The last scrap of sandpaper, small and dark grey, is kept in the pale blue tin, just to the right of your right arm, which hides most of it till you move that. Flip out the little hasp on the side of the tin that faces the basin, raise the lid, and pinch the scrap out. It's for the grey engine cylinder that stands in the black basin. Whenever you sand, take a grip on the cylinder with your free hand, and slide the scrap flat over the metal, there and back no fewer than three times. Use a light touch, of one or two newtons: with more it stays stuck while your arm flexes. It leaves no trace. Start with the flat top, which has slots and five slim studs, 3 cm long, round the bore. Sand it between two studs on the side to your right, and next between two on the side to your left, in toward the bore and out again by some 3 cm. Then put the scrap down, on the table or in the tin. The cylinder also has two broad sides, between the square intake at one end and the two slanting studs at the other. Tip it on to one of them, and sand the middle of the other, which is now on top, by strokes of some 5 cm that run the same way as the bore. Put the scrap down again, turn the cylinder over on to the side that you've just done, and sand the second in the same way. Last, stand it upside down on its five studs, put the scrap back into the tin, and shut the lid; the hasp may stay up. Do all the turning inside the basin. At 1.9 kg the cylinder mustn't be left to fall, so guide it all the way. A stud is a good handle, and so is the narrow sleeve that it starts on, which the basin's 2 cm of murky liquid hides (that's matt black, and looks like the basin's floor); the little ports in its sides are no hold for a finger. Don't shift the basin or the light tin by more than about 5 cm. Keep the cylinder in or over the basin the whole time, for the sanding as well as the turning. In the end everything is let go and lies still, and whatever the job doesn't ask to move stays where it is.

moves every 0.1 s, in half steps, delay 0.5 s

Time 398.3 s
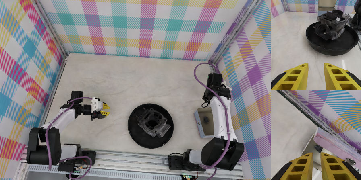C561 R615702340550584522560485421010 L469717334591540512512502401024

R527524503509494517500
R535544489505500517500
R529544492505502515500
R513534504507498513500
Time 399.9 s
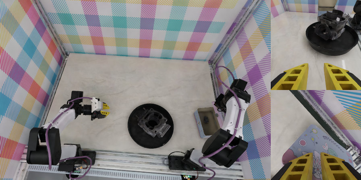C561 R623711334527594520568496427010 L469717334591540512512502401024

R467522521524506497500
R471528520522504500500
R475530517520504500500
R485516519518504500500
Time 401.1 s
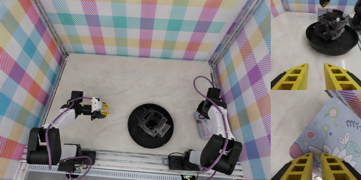C561 R607729333527594522569497428010 L469717334591540512512502401024

R493508507511502502500
R490514502509502504500
R488514500507502507500
R488514500505502507500
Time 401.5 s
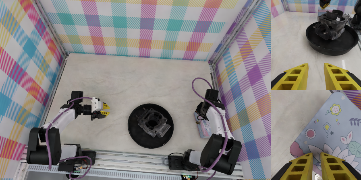C561 R606731333528593523570497428010 L469717334591540512512502401024

R487514498503502507500
R487514498505502507500
R487512498505502507500
R487514498503502507500
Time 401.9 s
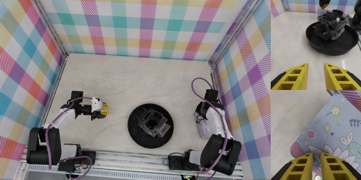C561 R607731334529592525569497428010 L469717334591540512512502401024

R487512498502502508500
R487512498502500508500
R487512498500500508500
R487512496500500508500
R489512496497498507500
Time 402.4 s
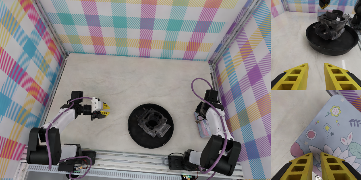C561 R607731334530592526569498428010 L469717334591540512512502401024

R489512494497498507500
R489512494497498507500
R484516479489498508539
R479522463482500512539
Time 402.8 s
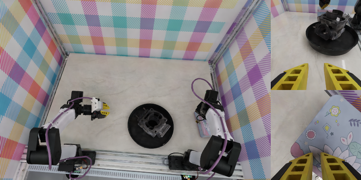C561 R607731335530591527568499427010 L469717334591540512512502401024

R473500456480500512521
R470480449478502512500
R460452432476502513500
R454424423478504510500
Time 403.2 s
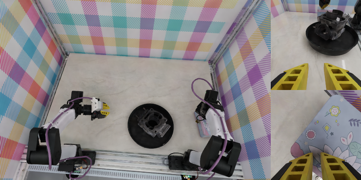C561 R607731335531591527568499426019 L469717334591540512512502401024

R454386452499498504500
R460354492522494496500
R477380507526496495500
R490420502518498497500
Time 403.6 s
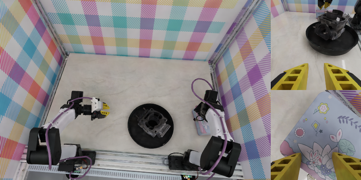C561 R605731332529593524567498425049 L469717334591540512512502401024

R501458496506502497500
R504468497
R505464505507502497500
R505464507509502496500
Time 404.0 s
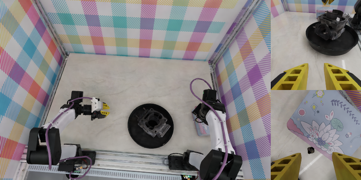C561 R598719326526594522569498427049 L469717334591540512512502401024

R506466509509500496500
R505476505507500497500
R504484501
R504492499
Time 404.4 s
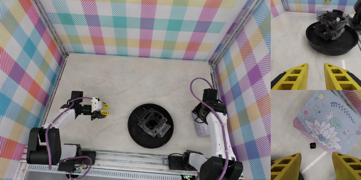C561 R597716325525594523569499428049 L469717334591540512512502401024

R504496501
R504498501
hold
hold
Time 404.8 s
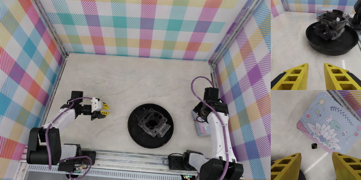C561 R597712326526593526569501427049 L469717334591540512512502401024

hold
hold
hold
hold
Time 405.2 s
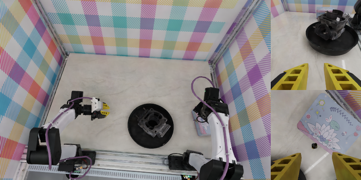C561 R597712326526593526569501427049 L469717334591540512512502401024

hold
hold
hold
hold
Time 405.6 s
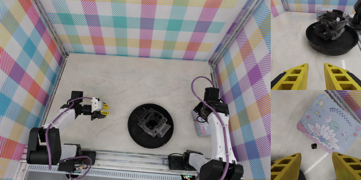C561 R597712326527593526569501427049 L469717334591540512512502401024

hold
hold
hold
hold
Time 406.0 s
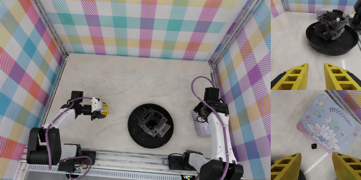C561 R597712326527593526569501427049 L469717334591540512512502401024

done
